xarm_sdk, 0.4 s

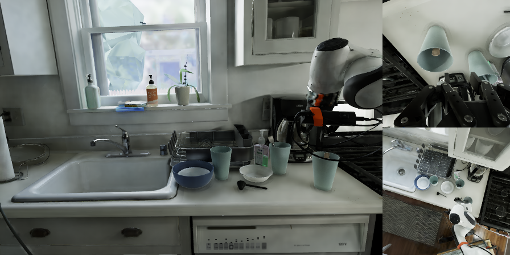R 544 -100 203, 33 -39 -86, 77 64 0, 42. Camera 55 666 439, 85 -47 -22, -49 -87 -4
arm.set_servo_cartesian([543.8, -100.4, 202.9, 179.8, 30.6, 130.0])
arm.set_gripper_position(406)

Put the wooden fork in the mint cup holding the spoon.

arm.set_servo_cartesian([490.2, -94.2, 200.6, 179.0, 29.8, 120.5])
arm.set_gripper_position(407)
